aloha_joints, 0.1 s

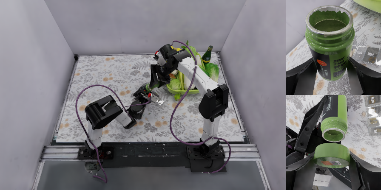R joints 29 111 110 -66 -26 20, 323 -33 201, 10 54 -83, 27 -82 -50, 49. L joints -53 112 34 79 -33 37, 350 27 110, 94 -33 2, -25 -77 -59, 49. Camera -197 11 943, 52 3 -85, 0 -100 -3
[-0.930, 1.954, 0.590, 1.386, -0.584, 0.639, 0.53, 0.498, 1.932, 1.913, -1.153, -0.455, 0.350, 0.52]

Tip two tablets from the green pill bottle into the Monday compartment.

[-0.930, 1.958, 0.602, 1.415, -0.592, 0.632, 0.07, 0.517, 1.952, 1.895, -1.114, -0.470, 0.368, 0.08]
